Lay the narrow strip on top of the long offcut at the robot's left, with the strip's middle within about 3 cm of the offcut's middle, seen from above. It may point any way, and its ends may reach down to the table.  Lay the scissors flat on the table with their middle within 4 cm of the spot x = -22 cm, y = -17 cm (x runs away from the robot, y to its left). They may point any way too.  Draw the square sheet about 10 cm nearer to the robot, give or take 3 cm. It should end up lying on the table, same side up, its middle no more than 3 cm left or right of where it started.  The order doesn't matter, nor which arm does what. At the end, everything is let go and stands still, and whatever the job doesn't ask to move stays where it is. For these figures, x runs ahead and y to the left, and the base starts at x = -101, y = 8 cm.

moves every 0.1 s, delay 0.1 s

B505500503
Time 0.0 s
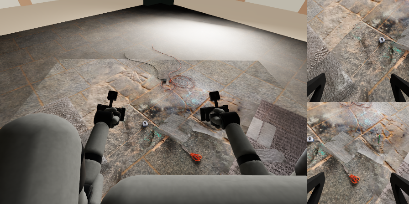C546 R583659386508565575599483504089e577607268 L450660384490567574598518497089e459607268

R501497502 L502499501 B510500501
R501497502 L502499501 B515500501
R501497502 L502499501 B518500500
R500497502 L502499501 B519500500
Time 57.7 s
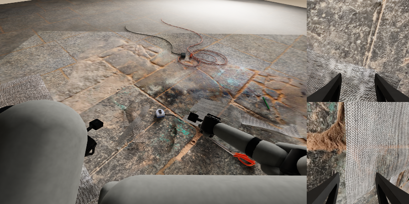C546 R580673369531582547545443569049e590590281 L434661327505600507585500447045e415562262

R499507506
R498505507
R496505507
R497505508
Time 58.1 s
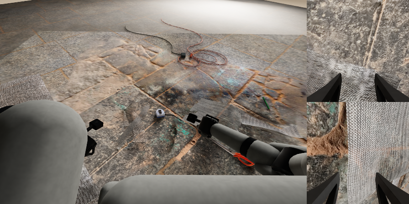C546 R580677370531583547545444569049e587591283 L434661327505600507585500447045e415562262

R497503508
R497500506
R497498505
R499498504
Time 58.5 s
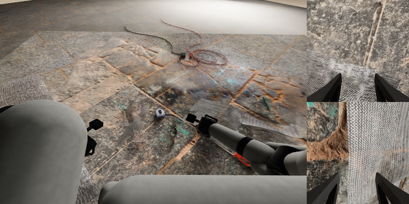C546 R580678371531583547545444569049e585591284 L434661327505600507585500447045e415562262

R499498504
R499498504
R499499503
hold
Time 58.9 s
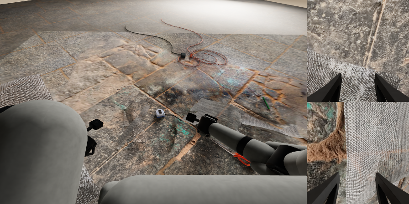C546 R580677372531582548544443569049e585591284 L434661327505600507585500447045e415562262

hold
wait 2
R503508504
R505514508
R503510505
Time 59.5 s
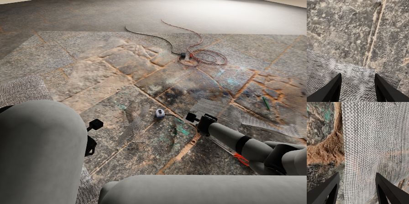C546 R582680374532582548544443569049e583591285 L434661327505600507585500447045e415562262

R500508505
R500509507
R502510505
R501507502
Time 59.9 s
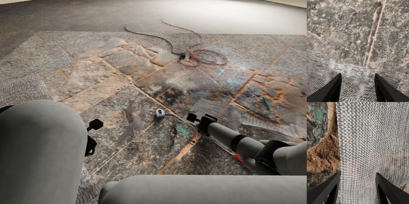C546 R583683376532582548544443569049e579591288 L434661327505600507585500447045e415562262

R499505503
R500505505
R501507504
R500507503
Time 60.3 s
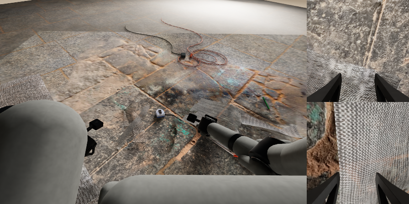C546 R583685377531582547545443569049e576591289 L434661327505600507585500447045e415562262

R499506503
R499503503
R499501502
hold
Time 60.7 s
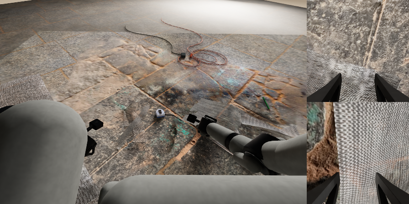C546 R583687378531582547545443569049e573590291 L434661327505600507585500447045e415562262

hold
hold
R500501501500500500495
R500501500500500500495
R500500500500500500490
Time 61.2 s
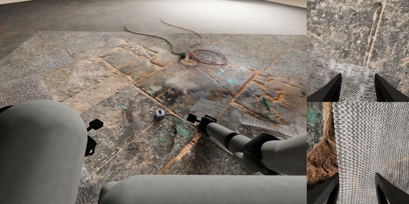C546 R583687378531582547545443569044e573590291 L434661327505600507585500447045e415562262

R501501499500500500490
R499502500500500500490
R501502499500501500490
R501502499500501500490
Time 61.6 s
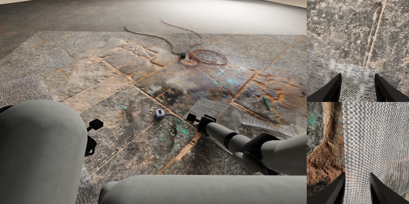C546 R583686378531582548544443569028e573590291 L434661327505600507585500447045e415562262

R500501500500500500490
R500501499500500500490
R500502499500500500490
R499503499500500500490
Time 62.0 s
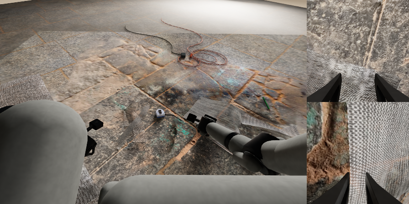C546 R583685379531581549544442568020e573590291 L434661327505600507585500447045e415562262

R500503499499500500490
R501503498499500500495
R500503498499500500495
R500503498499500500495
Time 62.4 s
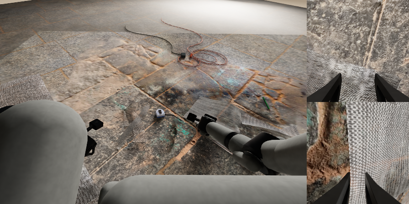C546 R583685379532581549544442568020e574590291 L434661327505600507585500447045e415562262

R499503498499500501505
R501498491499497501500
R502493486500494500500
R509495479499492499500
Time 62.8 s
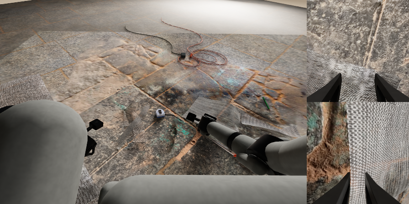C546 R580682378527582551542442570018e579590288 L434661327505600507585500447045e415562262

R516498475499493498500
R516501474499492499500
R513503474499491499505
R511504475500490499500
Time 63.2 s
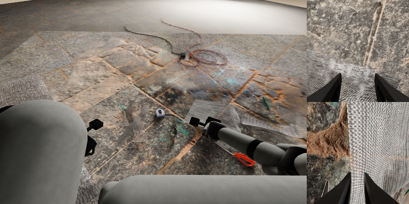C546 R585681370522582553532443575017e593588280 L434661327505600507585500447045e415562262

R509504475500490499500
R508505474499490500500
R507505474499490500500
R509505474500490500500
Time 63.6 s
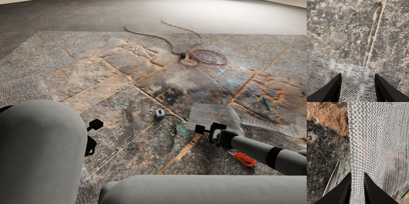C546 R588681362514582556521442579017e602584275 L434661327505600507585500447045e415562262

R509506473499489500500
R509505474499489499500
R508504477500490499500
R505503483500493500500
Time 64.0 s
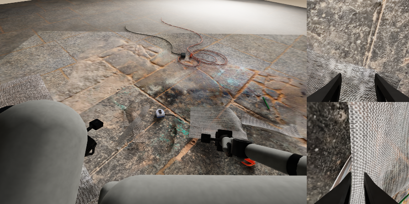C546 R591681354506582557509442581017e608580270 L434661327505600507585500447045e415562262

R503505485500494500500
R502505487500494500500
R501506487500494500500
R501505490500496500500
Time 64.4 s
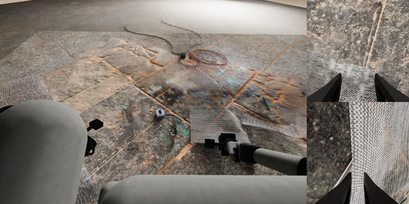C546 R593682350502582558503442582016e610578268 L434661327505600507585500447045e415562262

R499507493
R498509495500499500505
R498511495
R498513495
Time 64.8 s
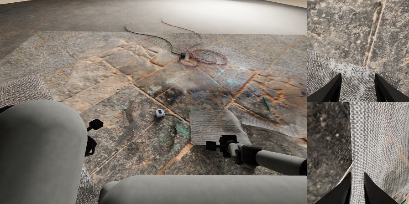C546 R594683349502582558502442582016e610578268 L434661327505600507585500447045e415562262

R498510495
R497507496
R497504496
R497504496
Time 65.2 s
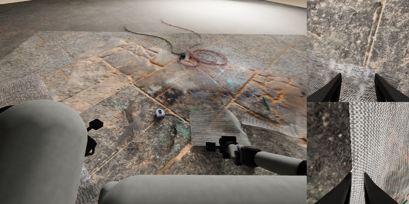C546 R594685349502582558502442582017e610579268 L434661327505600507585500447045e415562262

R497504496
R498504496
R497504496
R498504497
R498503497
R498503498
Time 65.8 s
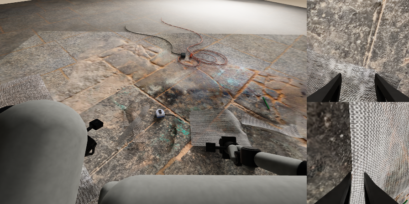C546 R594685349502582558502442582017e610579268 L434661327505600507585500447045e415562262

R498502498
R499502499
hold
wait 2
R500501501500500500529
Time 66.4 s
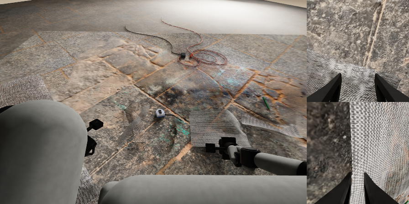C546 R593685348501582558502442582017e610579268 L434661327505600507585500447045e415562262

R500501500500500500529
R501498504501500500518
R503495509
R503496507
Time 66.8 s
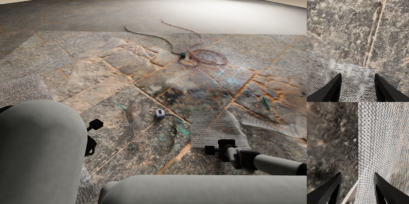C546 R592687346500583556502444583044e610580267 L434661327505600507585500447045e415562262

R502496506
R502497505
R502491498
R501484490
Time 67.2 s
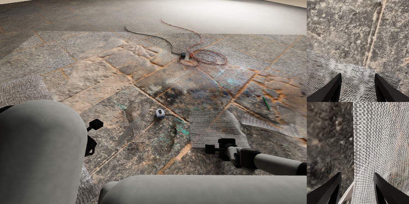C546 R592685347500582557502443582044e611578267 L434661327505600507585500447045e415562262

R502476487
R507474486
R507468494
R506465501
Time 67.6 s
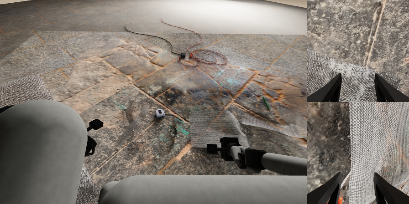C546 R591675342500582557502443582044e616569265 L434661327505600507585500447045e415562262

R506461505
R506460504
R506477501
R505495499
